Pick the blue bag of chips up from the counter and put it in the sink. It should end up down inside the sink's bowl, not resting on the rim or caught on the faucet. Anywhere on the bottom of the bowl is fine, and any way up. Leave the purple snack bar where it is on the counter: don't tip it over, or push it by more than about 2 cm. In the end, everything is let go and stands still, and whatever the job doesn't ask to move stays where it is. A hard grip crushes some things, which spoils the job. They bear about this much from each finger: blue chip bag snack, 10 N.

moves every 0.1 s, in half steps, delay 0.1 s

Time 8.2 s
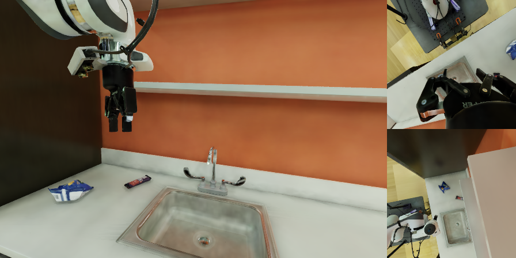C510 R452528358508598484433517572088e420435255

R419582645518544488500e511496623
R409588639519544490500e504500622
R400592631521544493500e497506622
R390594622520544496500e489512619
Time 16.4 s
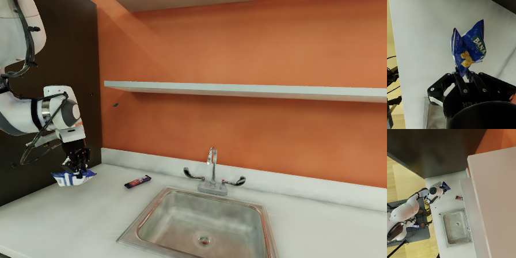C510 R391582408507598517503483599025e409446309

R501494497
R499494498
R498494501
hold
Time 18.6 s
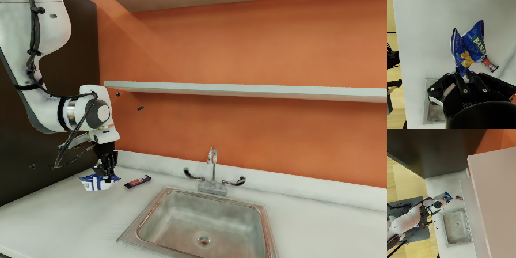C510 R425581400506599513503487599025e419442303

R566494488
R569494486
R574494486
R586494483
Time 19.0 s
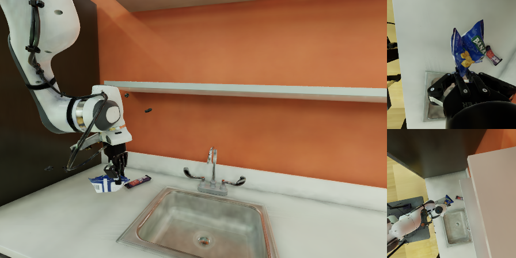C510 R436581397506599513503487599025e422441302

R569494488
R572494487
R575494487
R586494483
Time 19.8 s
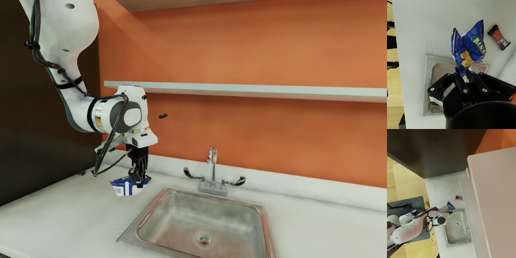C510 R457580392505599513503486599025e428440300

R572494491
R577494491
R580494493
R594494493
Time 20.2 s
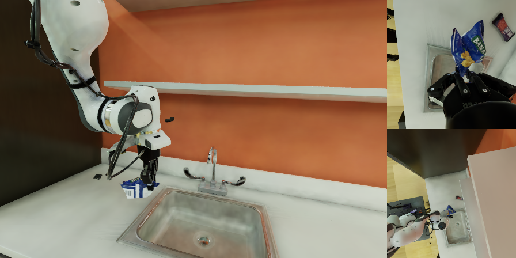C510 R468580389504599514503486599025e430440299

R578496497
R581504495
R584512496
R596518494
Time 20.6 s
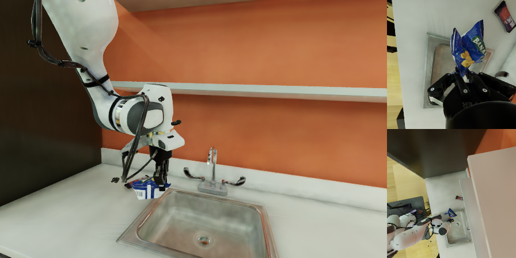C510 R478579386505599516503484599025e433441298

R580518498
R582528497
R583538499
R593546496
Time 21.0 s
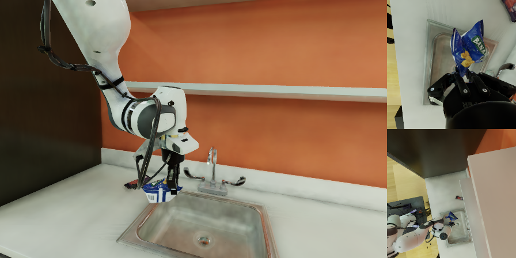C510 R489580384505599516503484599025e436442300

R575540501
R573554504
R567566507
R572578507
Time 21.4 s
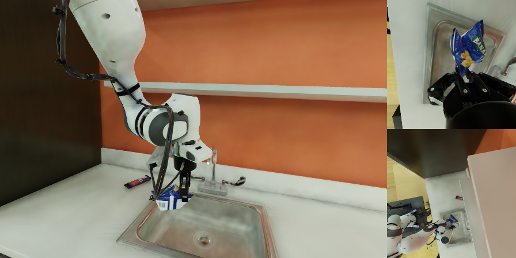C510 R498585381504599515503485599025e441445304

R561566508
R555576509501500493500
R545584512502500495500
R543598513
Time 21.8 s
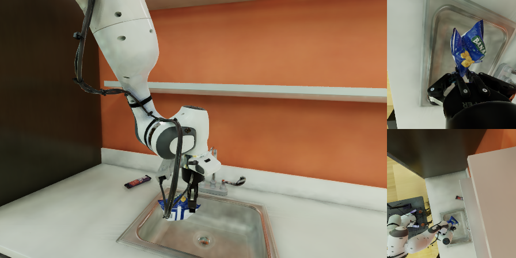C510 R505594380504599515503485599025e446450310

R538580512
R534586513502502495500
R530586514502502495500
R524588515502500495500
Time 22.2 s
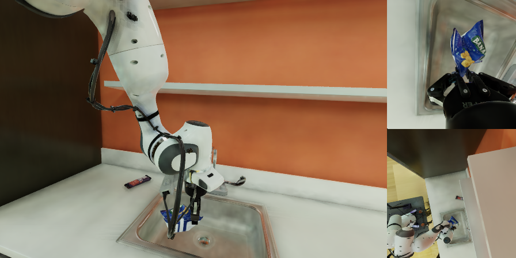C510 R507605379503599515503485599025e452457315

R523582513502500495500
R523574513502500495500
R523564513502500495500
R522554511503500494500
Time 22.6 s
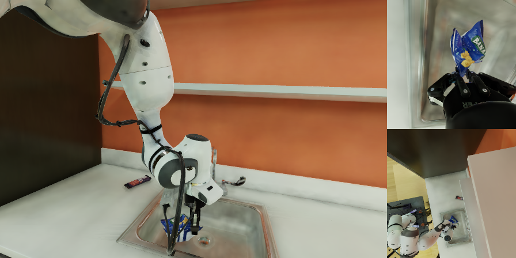C510 R507616380503599514503486599025e457464319

R522546511503500494500
R520540508503502494500
R520536508502502495500
R518534508502500495500
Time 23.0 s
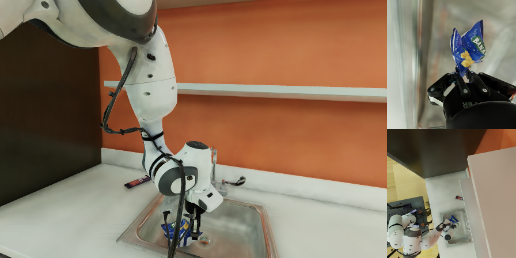C510 R508620380503599515503485599025e459467321

R518534508502500495500
R517534507502500495500
R517530507501500493500
R516524505501500493500
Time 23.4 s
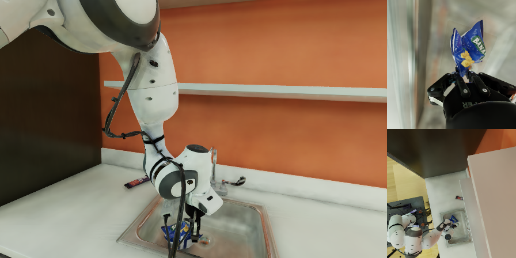C510 R508623380503599515504485599025e460469322

R516520505501500493500
R516516505502500495500
R516514505502500495500
R516514505502500495500
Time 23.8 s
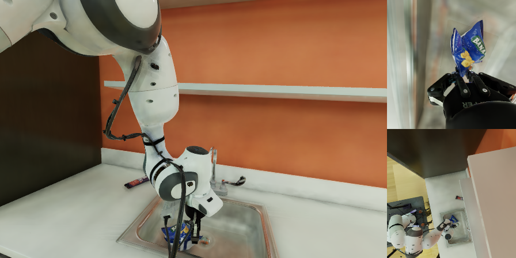C510 R508624381504599515504485599025e460470322

R514514504
R510512502
R505508502
hold
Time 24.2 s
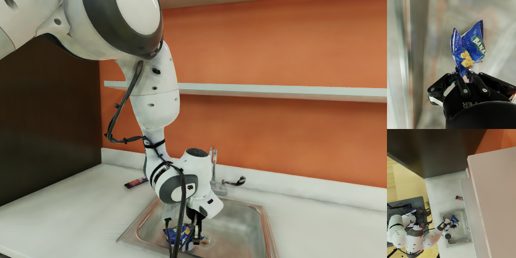C510 R510626381506599515503484599025e461472323

hold
R502494499
R499494498
R498496496
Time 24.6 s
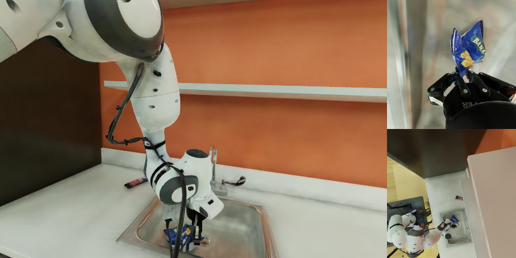C510 R510626381506599516503484599025e461472323

R498496496
R498496496
R498496496
R498496496
R498496496
R498496496500500500525
R498496496500500500525
R498496496500500500523
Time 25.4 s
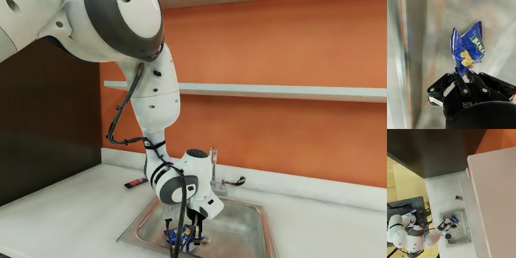C510 R510626382506599516503484599031e461472323

R498496496500500500515
R497498495500500500506
R498498496
hold
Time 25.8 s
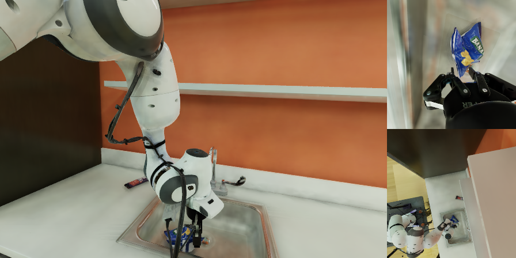C510 R510626381506599516503484599050e461472323

hold
hold
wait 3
R499472498500500500538
R498444496500500500538
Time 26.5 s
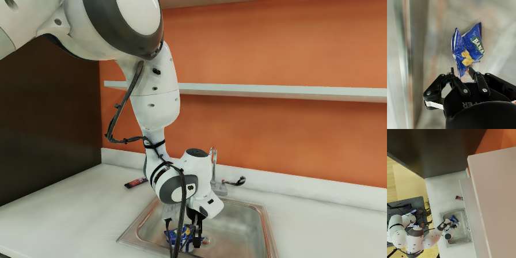C510 R510625381506599516503484599051e461471323

R496406493500500500536
R492378486498500501527
R488362482496502502519
R482356478497504504510
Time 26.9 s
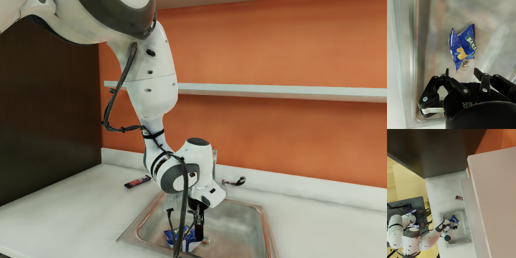C510 R512614381507598517501483598082e458464318

R476366481497504504500
R475378479496504505500
R479420482496504505500
R482456487497506504500
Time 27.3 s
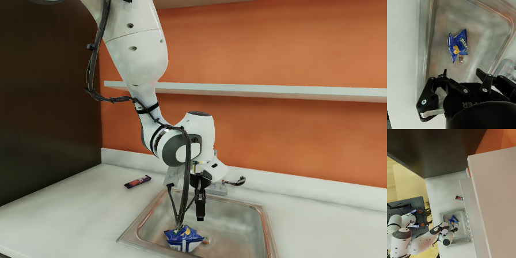C510 R511594380507598517501483598088e450452310

R486486491496506502500
R489502497496504502500
R492506502496504502500
R496502505
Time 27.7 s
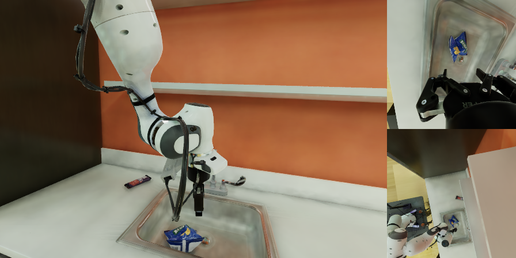C510 R509590378507598517501483599088e447448306

R498502505
R500502504
R502502504
R505500504
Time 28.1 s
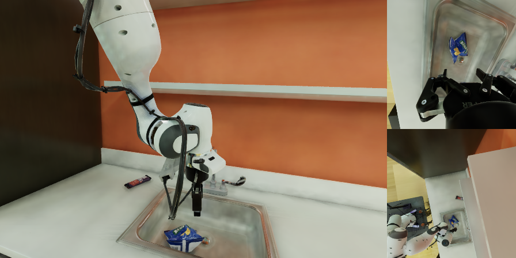C510 R508591378507599516503484599088e446448307

R505500504
R505500504
R504502503
R501504502
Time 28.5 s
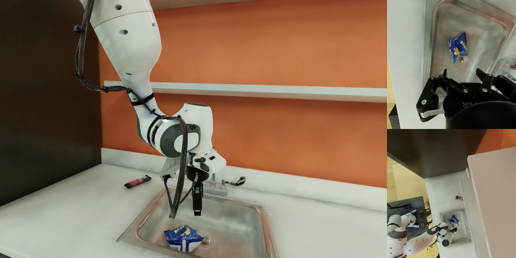C510 R509590378506599516503484599088e446448307

R501504502
R501504502
hold
hold
hold
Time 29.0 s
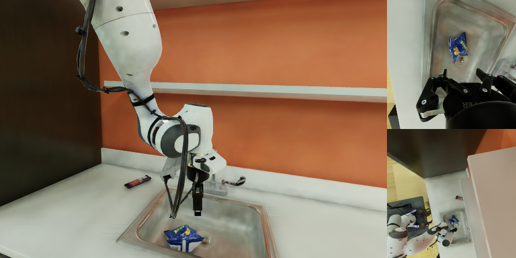C510 R509591378506599516503484599088e446449307

hold
hold
hold
hold
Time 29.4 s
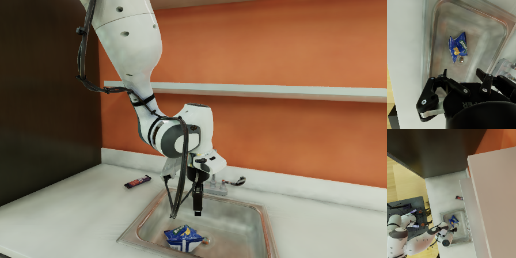C510 R509591378506599516503484599088e446449307

hold
hold
hold
hold
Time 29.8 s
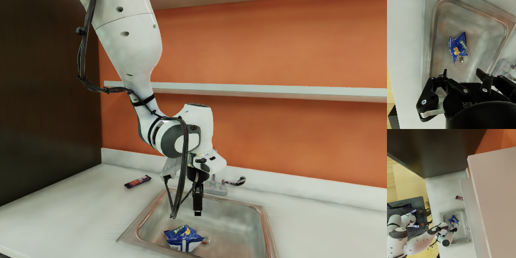C510 R509591378506599516503484599088e446449307

hold
hold
hold
hold
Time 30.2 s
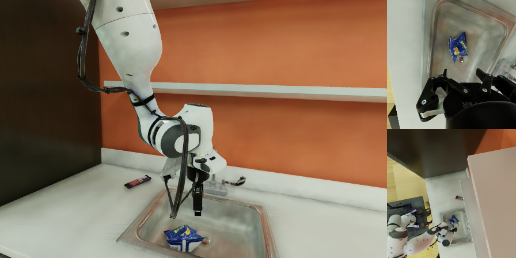C510 R509591378506599516503484599088e446449307

done
